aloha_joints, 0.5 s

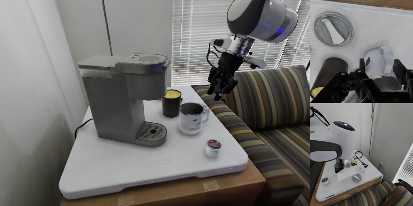R joints -28 32 19 -121 20 156 -93, 594 -63 127, 16 27 -95, -87 48 -1, 50. Camera 325 479 434, 65 -57 -51, -67 -74 -4
[-0.494, 0.564, 0.328, -2.116, 0.344, 2.726, -1.622, 0.57]

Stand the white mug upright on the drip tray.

[-0.613, 0.507, 0.456, -2.232, 0.495, 2.790, -1.712, 0.63]
